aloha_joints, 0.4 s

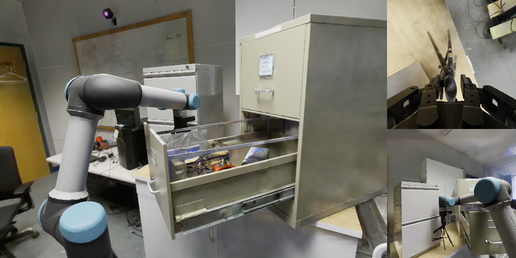R joints -181 -68 79 -101 -90 108, 648 117 250, 1 0 -100, -94 33 -1, 30. Camera -245 -558 594, 81 54 -23, 54 -84 -5
[-3.167, -1.189, 1.381, -1.771, -1.573, 1.885, 0.35]

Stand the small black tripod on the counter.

[-3.164, -1.181, 1.400, -1.791, -1.573, 1.871, 0.00]
